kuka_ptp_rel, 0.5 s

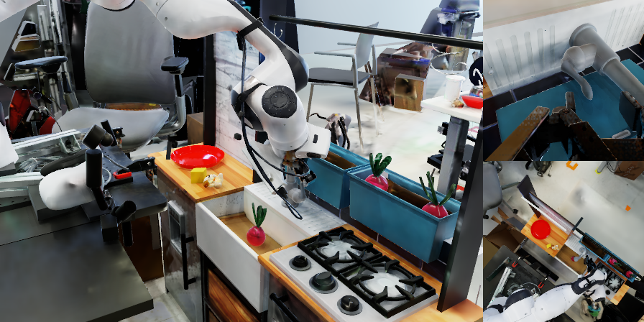R joints -19 64 -18 -77 79 125 -81, 694 -280 232, 50 45 -74, -10 88 47, 50. Camera 48 -1166 735, 44 81 -39, 88 -48 0

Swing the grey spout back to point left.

PTP_REL {A1 11.10, A2 -17.66, A3 -6.89, A4 -19.68, A5 -5.82, A6 10.44, A7 0.68}
GRIP(50.5)
